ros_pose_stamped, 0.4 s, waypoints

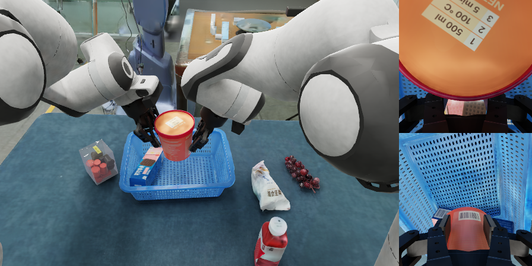R 541 25 184, 4 42 -91, -99 11 0, 40. L 554 140 184, -4 -41 -91, -99 11 0, 40. Camera -86 -12 771, 75 3 -66, 5 -100 2
right_pose: {position: {x: 0.5414, y: 0.0249, z: 0.1839}, orientation: {x: -0.652, y: 0.727, z: 0.146, w: 0.161}}
right_gripper: {position: 0.0398}
left_pose: {position: {x: 0.5537, y: 0.1399, z: 0.1836}, orientation: {x: 0.652, y: -0.728, z: 0.141, w: 0.156}}
left_gripper: {position: 0.0400}

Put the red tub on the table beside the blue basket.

right_pose: {position: {x: 0.5089, y: 0.0746, z: 0.2001}, orientation: {x: -0.653, y: 0.727, z: 0.142, w: 0.156}}
right_gripper: {position: 0.0404}
left_pose: {position: {x: 0.5212, y: 0.1836, z: 0.2018}, orientation: {x: 0.650, y: -0.729, z: 0.143, w: 0.161}}
left_gripper: {position: 0.0411}
